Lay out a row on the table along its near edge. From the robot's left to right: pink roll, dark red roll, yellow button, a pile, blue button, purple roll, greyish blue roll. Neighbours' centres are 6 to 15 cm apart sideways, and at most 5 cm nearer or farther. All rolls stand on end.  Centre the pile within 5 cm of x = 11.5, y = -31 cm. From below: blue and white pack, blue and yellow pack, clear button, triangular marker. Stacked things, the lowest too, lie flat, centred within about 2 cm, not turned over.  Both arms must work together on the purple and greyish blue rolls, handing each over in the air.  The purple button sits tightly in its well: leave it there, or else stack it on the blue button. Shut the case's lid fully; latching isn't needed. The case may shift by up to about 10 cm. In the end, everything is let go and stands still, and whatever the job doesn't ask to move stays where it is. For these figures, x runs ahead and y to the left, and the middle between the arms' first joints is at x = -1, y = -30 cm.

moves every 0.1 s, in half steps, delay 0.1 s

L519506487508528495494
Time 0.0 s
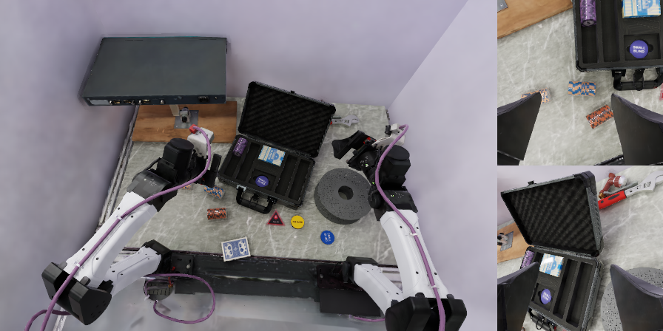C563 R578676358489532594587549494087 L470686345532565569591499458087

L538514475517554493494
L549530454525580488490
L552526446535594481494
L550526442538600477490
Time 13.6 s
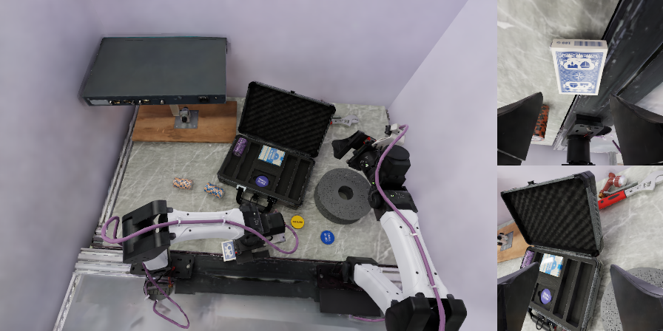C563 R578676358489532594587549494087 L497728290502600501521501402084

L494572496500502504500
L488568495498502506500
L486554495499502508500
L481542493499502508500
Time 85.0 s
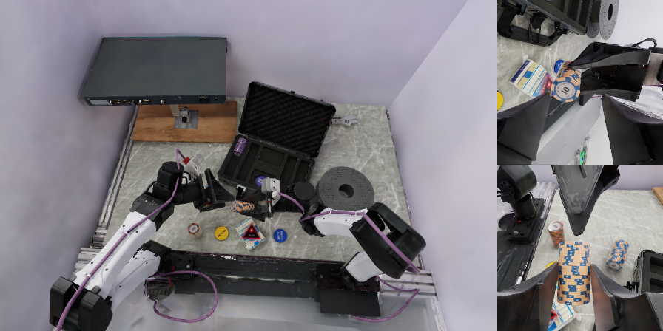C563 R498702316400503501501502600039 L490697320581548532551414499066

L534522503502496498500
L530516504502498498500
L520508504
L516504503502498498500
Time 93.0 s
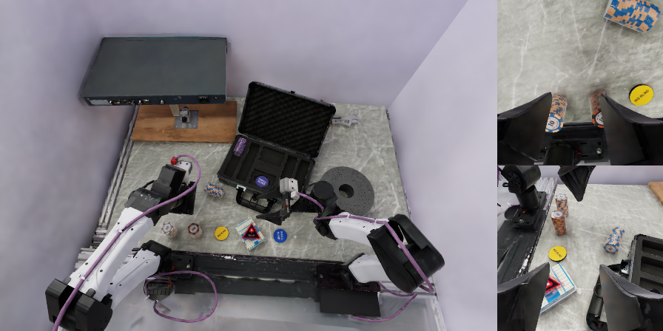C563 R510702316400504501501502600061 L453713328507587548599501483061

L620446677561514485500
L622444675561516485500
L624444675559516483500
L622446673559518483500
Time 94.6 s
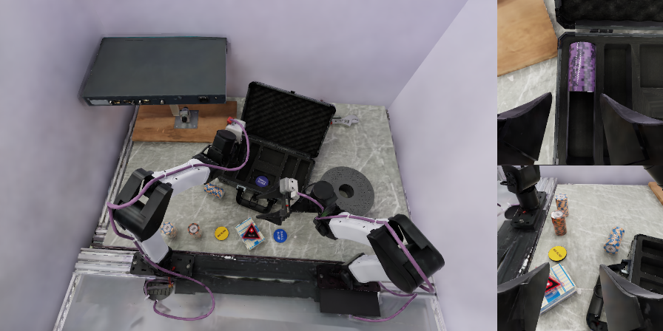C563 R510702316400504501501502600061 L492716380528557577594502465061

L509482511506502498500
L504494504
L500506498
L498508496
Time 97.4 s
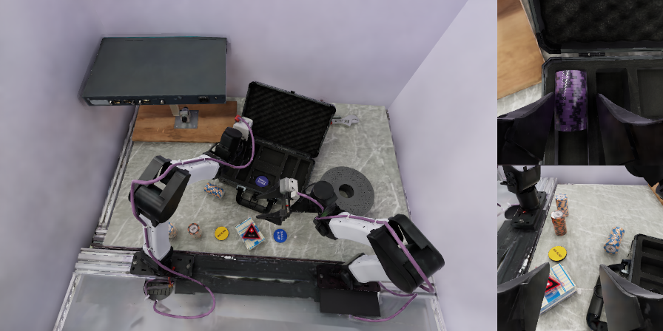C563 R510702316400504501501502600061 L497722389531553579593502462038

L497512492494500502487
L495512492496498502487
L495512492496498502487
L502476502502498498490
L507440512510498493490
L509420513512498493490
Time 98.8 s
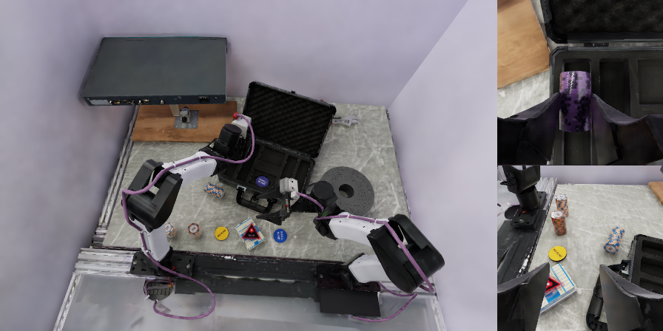C563 R510702316400504501501502600061 L494717383529559575593502462038

L506392504531498484490
L513400519531498484490
L514404523531498484490
L516404523531498484490
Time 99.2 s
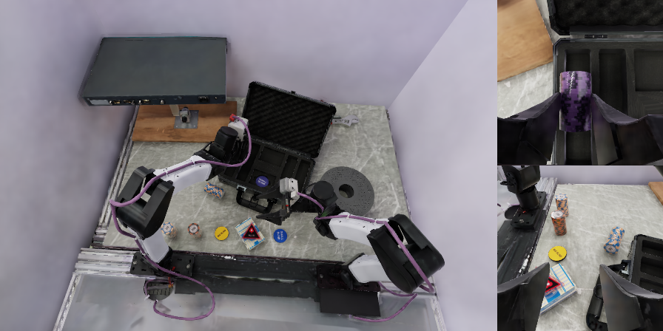C563 R510702316400504501501502600061 L493715381530559575593502462038

L516404523531498484490
L516406523531498484490
L514416523529498484490
L512434523523498486490
L509462519515500491490
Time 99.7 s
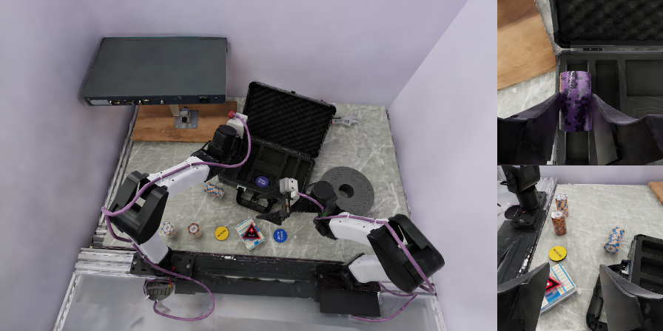C563 R510702316400504501501502600061 L494706382532550581593500463038

L507484514510500495490
L505496510
L502500506
L502506502
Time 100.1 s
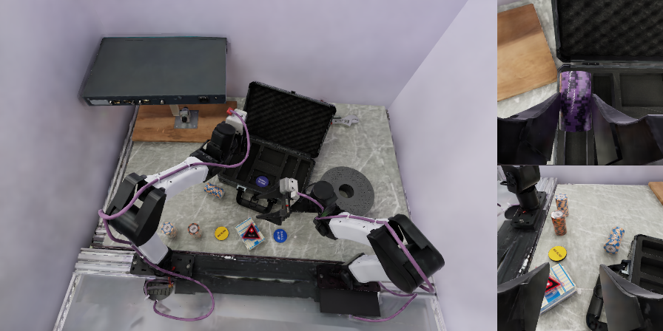C563 R510702316400504501501502600061 L495702384533545583593500464038

L500510500
L500512498
L500512498
L500512498
L500510500
L500510500
L500510500
L520496476506524498490
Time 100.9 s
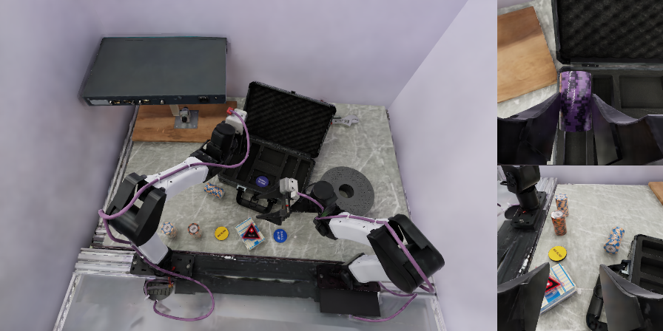C563 R510702316400504501501502600061 L495703384533545583593499464038

L540480451515546493490
L553472412523570488490
L561446385531586480490
R516506497491496493500 L565418375538592471490
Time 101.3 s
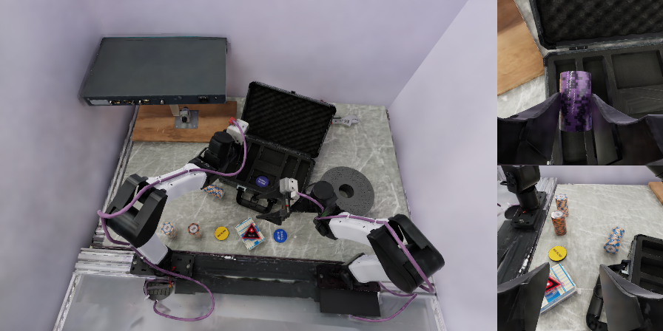C563 R510702316400504501501502600061 L498710373549546574583500445038

R534512493485492485500 L566406373539594465490
R554498500487490481500 L562412369537594463490
R565472507493490485500 L558426363533596463490
R563450517501490488500 L550436362529594464490
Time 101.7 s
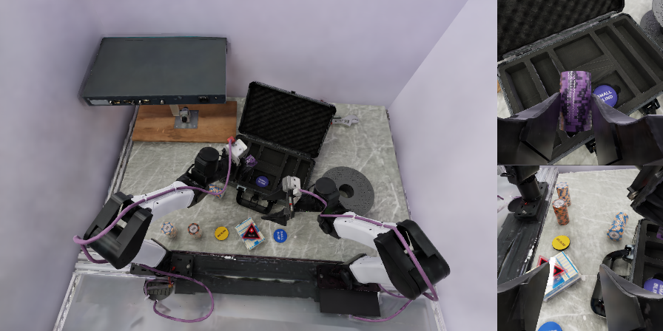C563 R517703317401511501502508600061 L506703354581529551554498416038

R561448517501490488500 L542438362525592464490
R552452522501492490500 L534442369521586466490
R542454525503496492500 L528444373520582466490
R513468515504494496500 L520460400514564475490
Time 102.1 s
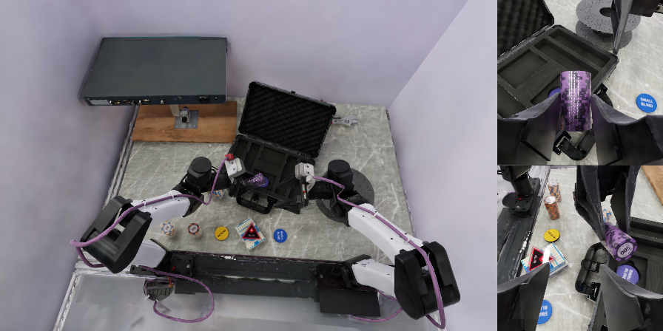C563 R526695325401517503504505600061 L511700336597513519519498402038

R488480507506494498500 L516480421507550481490
R482488499504492500500 L510494447499532490490
R484488501504494502500 L505504463494522496490
R490484505506496502500 L502502474494514498490
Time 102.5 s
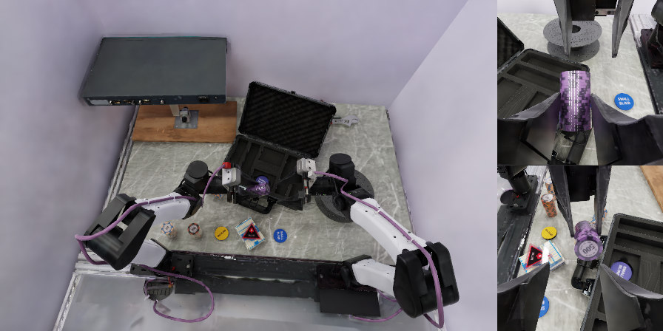C563 R526695325402518502503506600061 L513697329600505503503502400038

R492480507506498502500 L500500480494510500490
R492480507506498502500 L501502482494510500490
R492480505506496502500 L499504484492508501490
R492482505506496502500 L499504486494508502490
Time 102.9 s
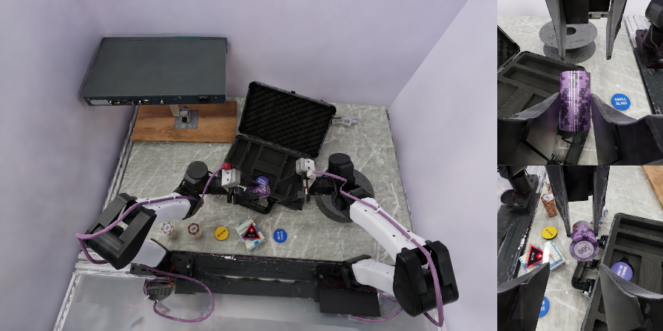C563 R525694326402518502503504600061 L513696328600504500500502400038

R496488502 L499504490494504502490
L500506494
R500504496 L500506498
R500504496 L500504498
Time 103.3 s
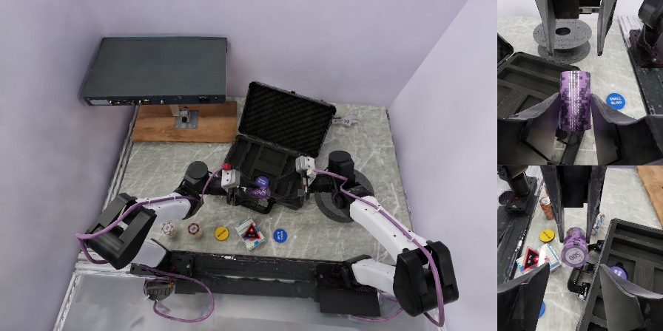C563 R525692326402518501502502600061 L513696327600505498498501400038

R500502496 L498504500
R500500496
hold
hold
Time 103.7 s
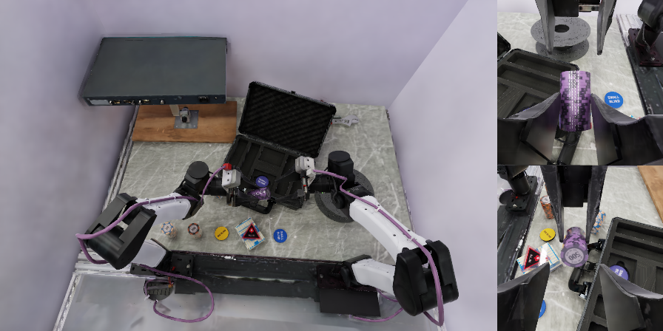C563 R525693326402518501502503600061 L513697326600506498498499400038

L500496502
L500496502
L500496502
L500496502
R488504507504502502500 L500496502
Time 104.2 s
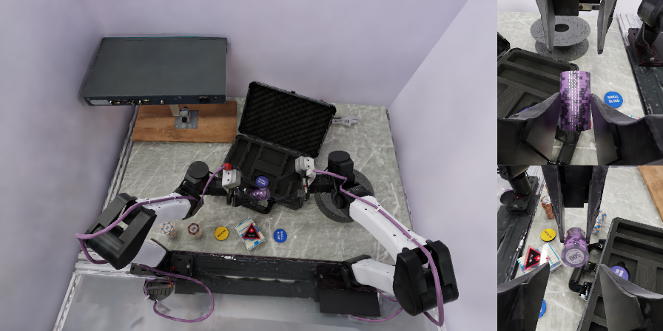C563 R525693326402518501501503600061 L513697326600506498498499400038

R475510514506506504500 L500496502
R463522513506506504500 L500496502
R461536511502508502500
R469542508496510498500
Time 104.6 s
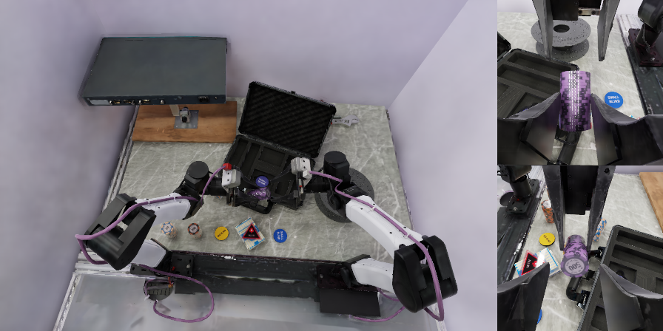C563 R519694326401516498498499600061 L513697326600506498498499400038

R475538508496510498500
R485528509496510498500
R492526507496510496500
R498524506496510496500
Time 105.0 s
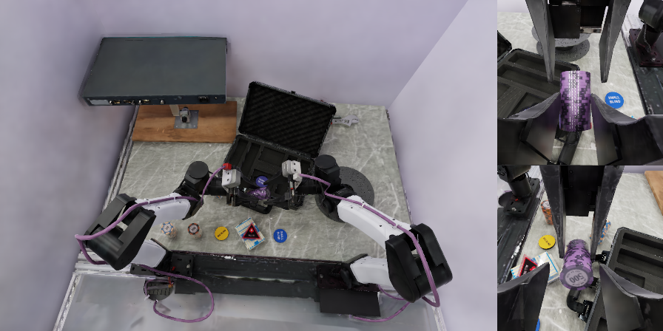C563 R515697326401516498498500600061 L513697327600506499499499400038

R500522506496508496500
R502522504496508496463
R504522506496508496463
R506518504496508496473
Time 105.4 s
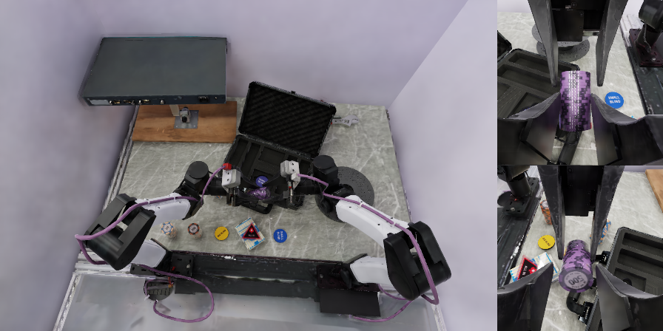C563 R515697326401516498498500600040 L513697326600505498498499400038

R506518502496508498486
R506518502496508498486
R506518502496508496486
R504510504498506498490 L498498502502500498524
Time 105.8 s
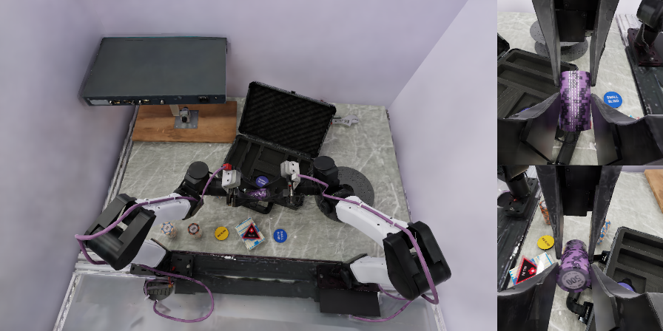C563 R515698325401515498498501600040 L513697326600506498498499400038

R502504504502504500490 L498496504502500498524
R498492504506500504490 L498498502502500498521
R492466507515494509490 L498510498
R490456507519492511490 L473516490490506505500
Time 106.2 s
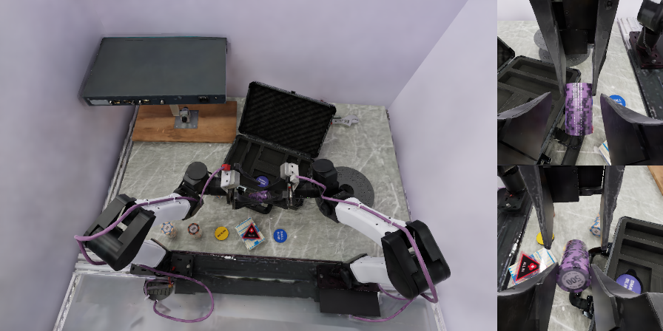C563 R516702325402519501502504600040 L513695326600503498498504400061

R492456503519490511490 L447520484488510507500
R508462495514490505490 L425516492490504507500
R523468488510488499490 L417516496490500507500
R538476477507490487490 L443520492490502505500
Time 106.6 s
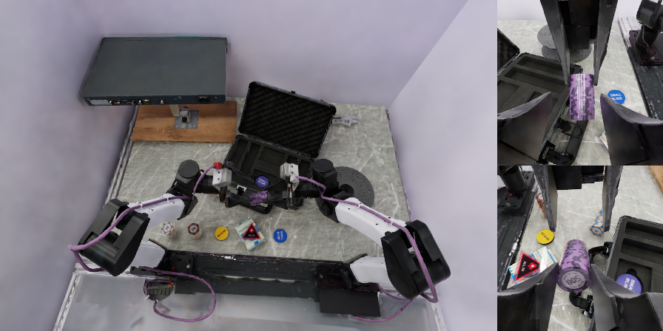C563 R517703324402521500502506600040 L504693328600502500500505400061

R548474470509488481490 L469526486488504507500
R556472466510490471490 L489532481486508507500
R562478465511492461490 L495530484486506507500
R577494458508494445490 L495528486488504505500
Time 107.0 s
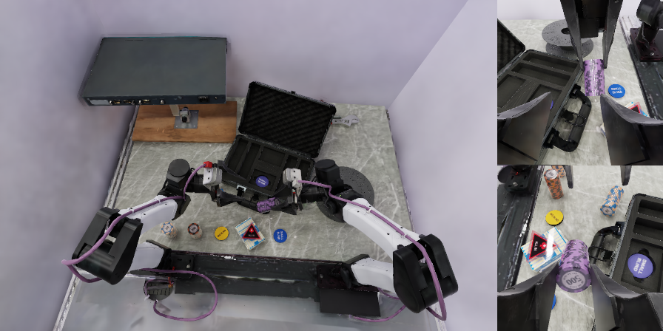C563 R525704319407536498501507600040 L501693328600502499499505400061

R591508451507496431490 L495526488488502505500
R600514448506500421490 L495524490490502505500
R606516446508500415490 L496518494492502505500
R602514446508500417490 L498512498
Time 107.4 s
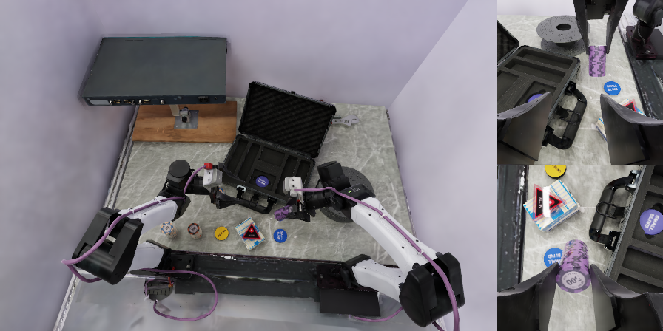C563 R538709312426567499505506600040 L501695326600504498498501400061

R598512448508500419490 L498508502
R583512458509500429490 L500504502
R568512465511498439490
R544520473507498459490
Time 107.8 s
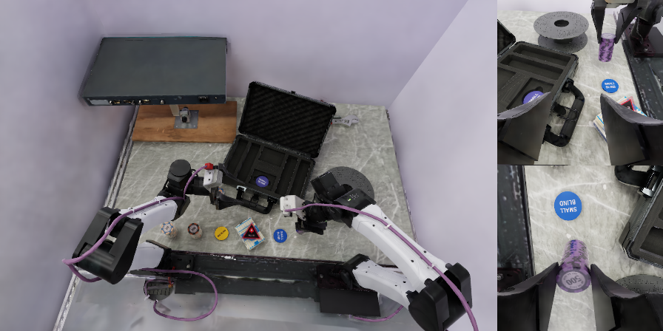C563 R550715303457590498502503600040 L500696326600505497497500400061

R528532476502498476490
R519526483499502488490
R509512491
R496492504 L500496502
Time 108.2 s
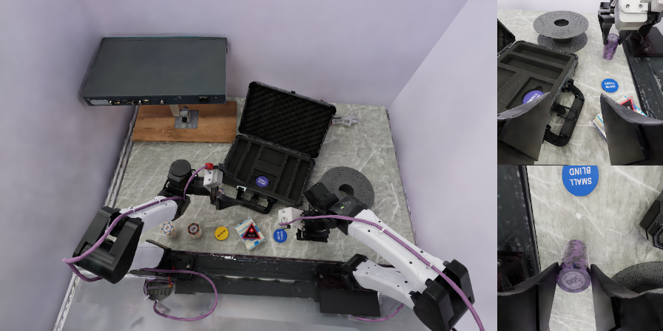C563 R555720299469595497501504600040 L500697326600505497497500400061

R491486509504502506490 L500496502
R492486507502500506490 L500496502
R492488505502500506490 L500496502
R492488505502500506490
R492488505502500506490
R492488505 L500496502
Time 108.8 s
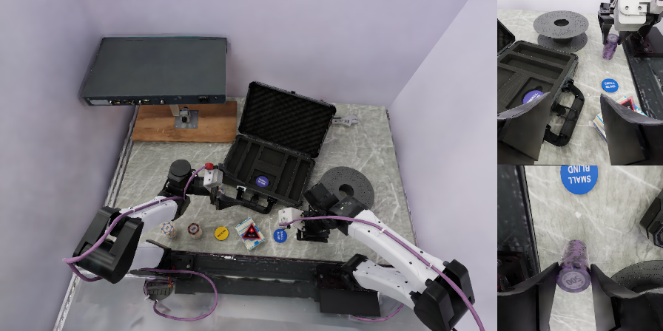C563 R555720300469595498502503600040 L500697326600505497497500400061

R492490505 L500496502
R492492503
R492492503 L500496502
R494494502
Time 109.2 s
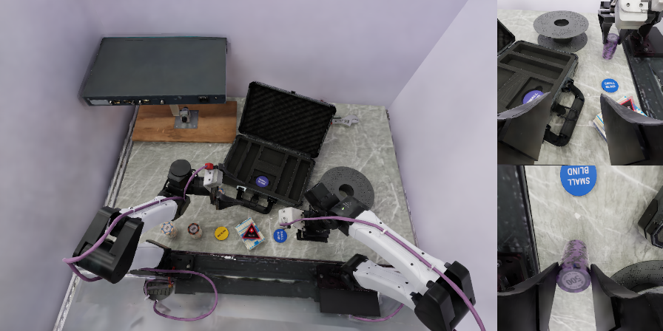C563 R554719300467595498501502600040 L500697326600505497497500400061

R498496502
hold
hold
hold
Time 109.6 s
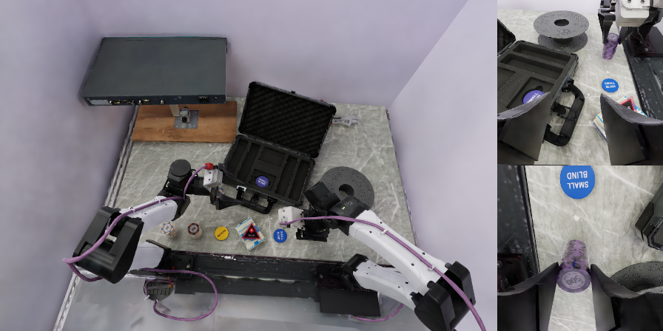C563 R554718300466594498501502600040 L500697326600505497497500400061

hold
R494508504502500500490
R487518509504502502490
R485528507
R486540507
R496548496498500498490
R505552490496500494490
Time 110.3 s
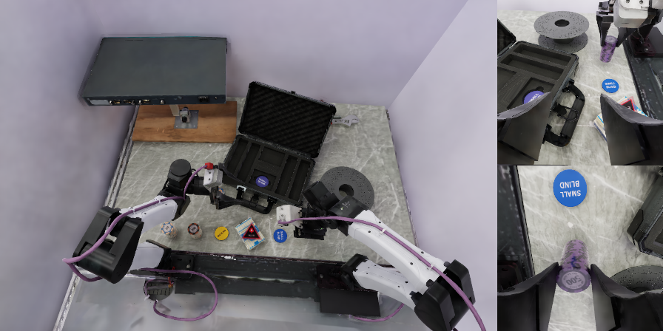C563 R551720302464593501502499600040 L500696326600505497497500400061

R507544487496500494490
R505538490496500494490
R505534490496498494490
R507532487496498494490
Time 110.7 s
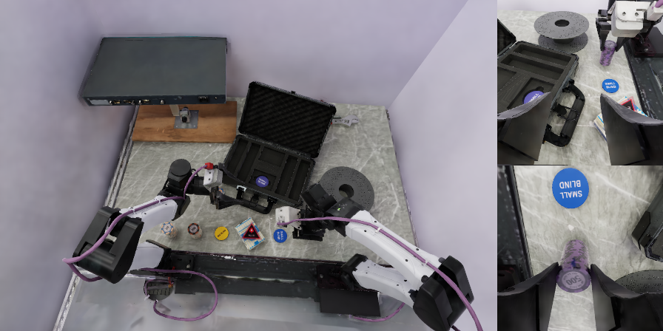C563 R551723302464593501502500600040 L500696326600505497497500400061

R509530485496498494490 L497526512501496510500
R509528485496498494490 L492552525502494522500
R509526485496498494523 L488574547505490538500
R509524487498498494523 L481594564506486552500
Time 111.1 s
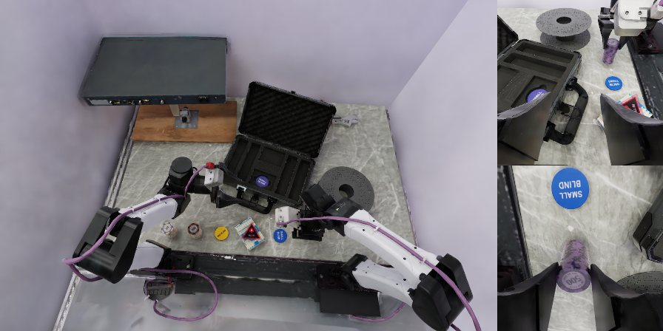C563 R551724302465594500502501600041 L500698330599510499499504400061

R509520487496500494520 L471610566507490564500
R509516489498500494500 L459624561505494572500
R515488485493502492500 L443622536502506578500
R520462478491502491500 L429614513500516578500
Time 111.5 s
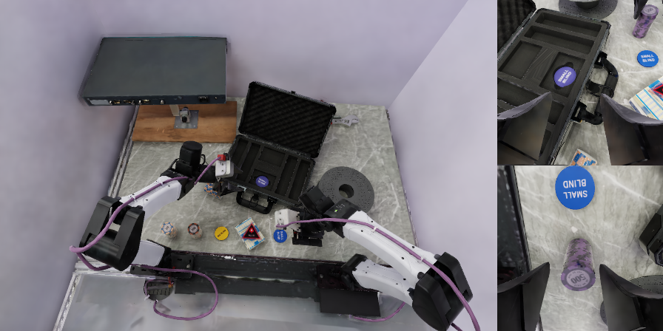C563 R552726300466594498501502600062 L498708343593536506502513401061

R513434485492500495500 L415596484498530576500
R498410496498498502500 L405582463494542575500
R465404517504494528500 L397560444487552569500
R442410528506492550500 L394542430481560564500
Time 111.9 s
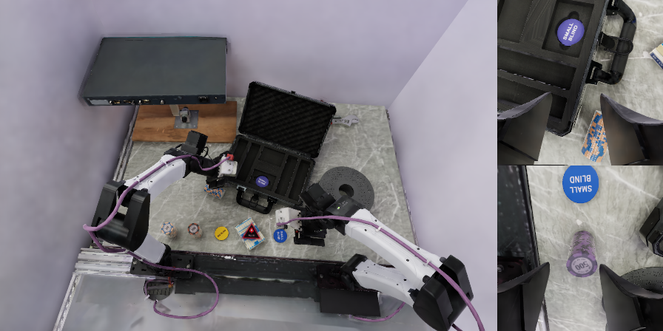C563 R551717300465594497501503600062 L488716347577564499484517403061

R429430544505494570500 L400528431478560552500
R421440562506494582500 L407518437477558544500
R436460559507498570500 L434538449478542530500
R455480546504500554500 L459560457479524520500
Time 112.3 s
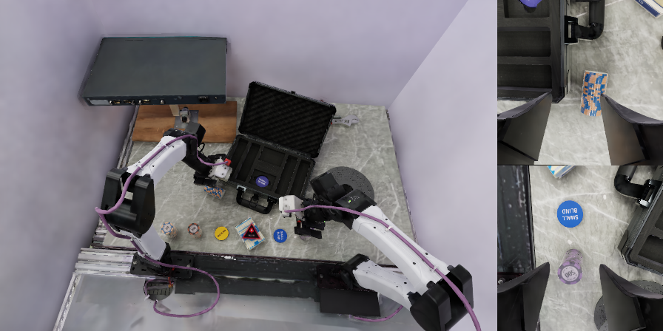C563 R543710308439579500503502600062 L476717345559578482460510409061

R473494520500498532500 L477558460481514511500
R483494509500496520500 L487546463483506507500
R486488505501496514500 L489532467484504505500
R490488503503496512500 L491526467484502505500
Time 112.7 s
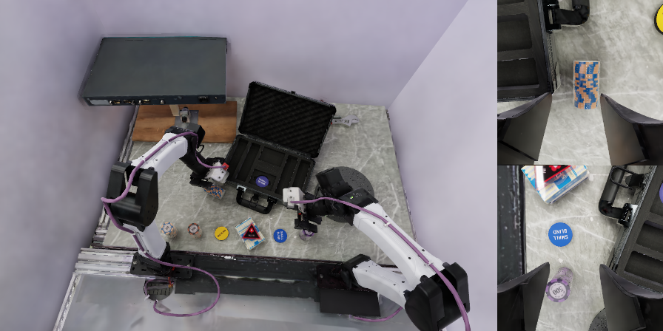C563 R541711310431572500503503600062 L475721344556580478455507411061

R494490502503496508500 L492526469484502505500
R496492502501498508500 L492526469484502503500
R498494502 L494522472486502503500
R498496502 L494516476488502503500
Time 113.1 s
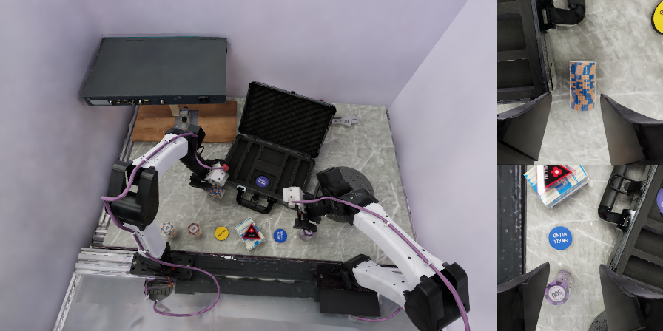C563 R540710310429570499502503600062 L474723342555580475454503411061

L497506486494500502500
L497500490
L499498492
L500496496
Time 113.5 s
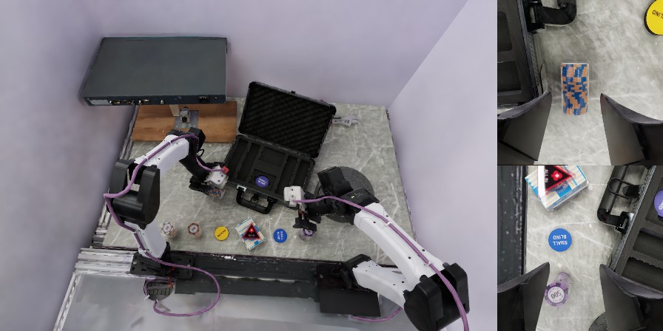C563 R540710310428569499501503600062 L473725340554579473454501411061

L500496498
L502496500
L502496500
L502496502
L502496502
L502496502
L500496502
L500496502
L500496502
L501516508504500498500
L501534516508500497500
L501550514506500498500
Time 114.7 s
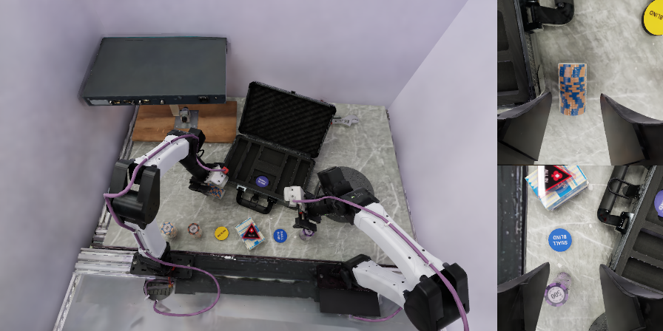C563 R540710310428569499501503600062 L473726340554579472454500411061

L501558512
L501552510
L499546508500500498500
L499538510
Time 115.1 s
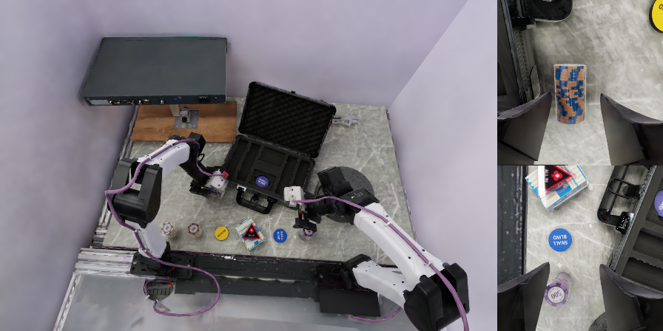C563 R540710310428569499501503600062 L473731339554580473454501411061

L501538512
L498536506
L498536502498500500500
L498528504498500500463
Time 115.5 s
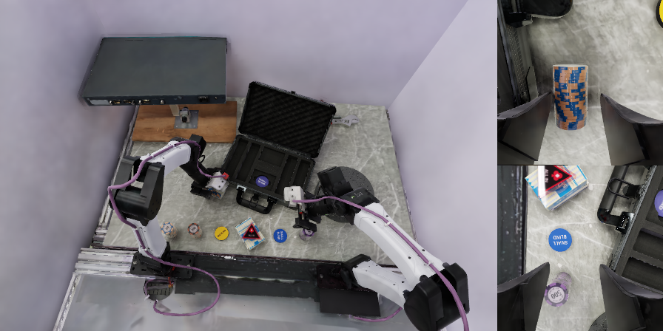C563 R540710310428569499501503600062 L473734339554580473454501411061

L498524506498500500463
L498522506498500500473
L498520502496500500486
L498520502496500500486
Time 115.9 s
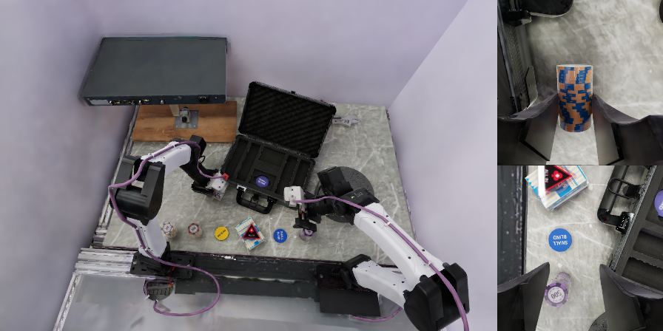C563 R540710310428569499501503600062 L473734340554580474454502411040

L498520502496500500486
L499492490492498497490
L502464480486498495490
L505440490492498495490
L508416501497498492490
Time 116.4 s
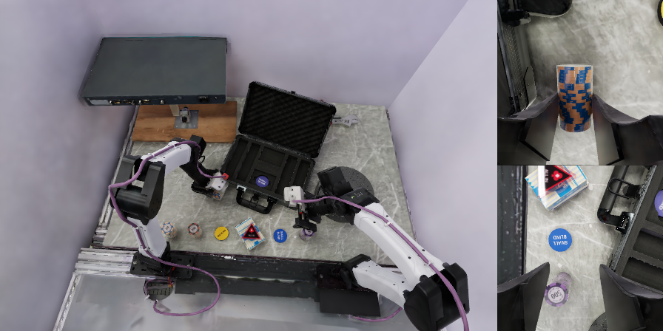C563 R540710310428569499501503600062 L473733338554579470454498411040

L513420515503498492490
L513432515507498489490
L511448507505498490490
L510458501505498490490
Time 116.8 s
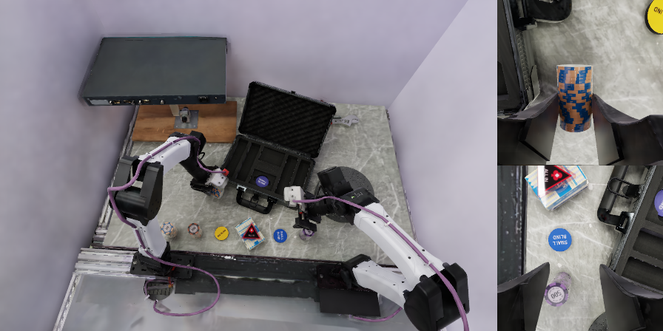C563 R540710310428569499501503600062 L473729339554579470454497411040

L510458505505498490490
L511460507507498489490
L511462507505498490490
L511472507505498492490
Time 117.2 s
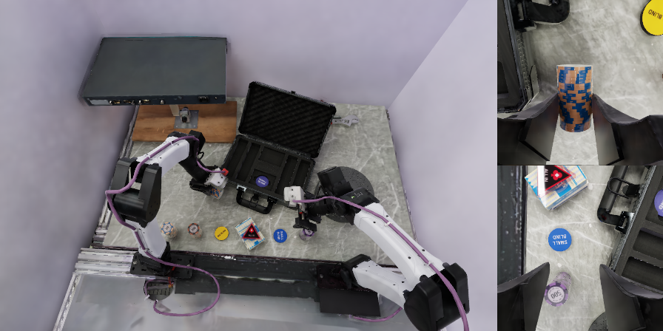C563 R540710310428569499501503600062 L473725339555578472455500411040

L510484505502500494490
L506496502
L504502502
L502504502
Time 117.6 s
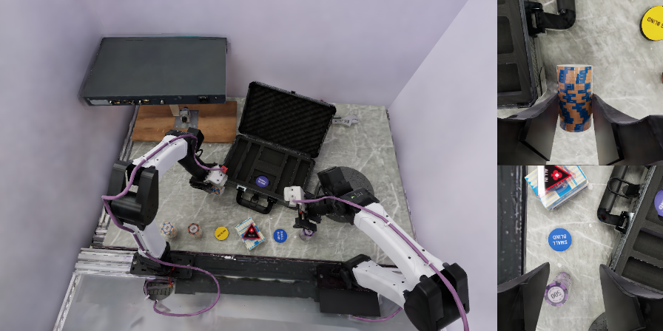C563 R540710310428569499501503600062 L474723340557577473455501410040

L502506502
L500506500
L500506500
L500506500
L500506500
L500506500
L500506500
L536478497493488486490
L570446497486476471490
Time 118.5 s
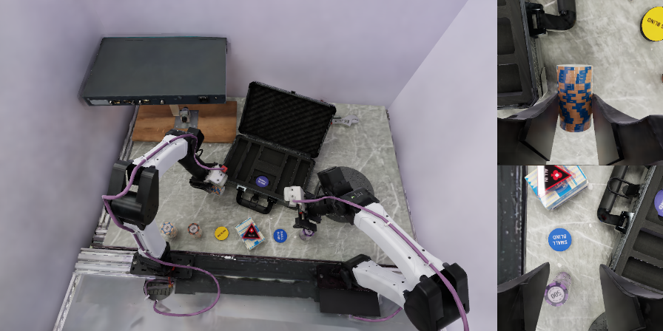C563 R540710310428569499501503600062 L474723340557577472455501410040

L616420493482464451490
L652400492483460437490
L656400488489462433490
L645408479489466435490
